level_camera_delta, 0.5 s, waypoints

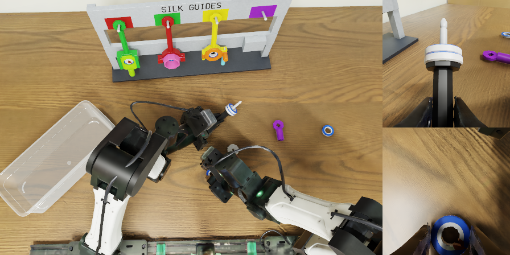R 63 885 162, -43 83 36, 66 2 75, 33. L 77 847 310, 84 20 50, 51 2 -86, 15. Camera 904, 0 95 32, 100 0 0

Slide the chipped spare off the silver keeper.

R503501499500501500526 L500499500500500500485
